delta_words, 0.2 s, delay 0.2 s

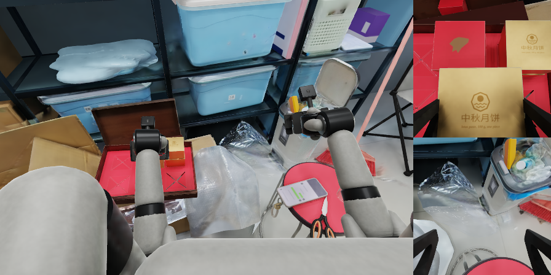R 326 474 540, 11 64 76, 98 -19 2, 89. L -201 565 477, -15 81 56, 99 8 14, 77. Base. Camera 720, 0 72 70, 100 1 0

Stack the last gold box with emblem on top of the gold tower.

R tipaway 0 close 1 L right 36 down 2 away 44 tipnear 1 close 2 B500500500
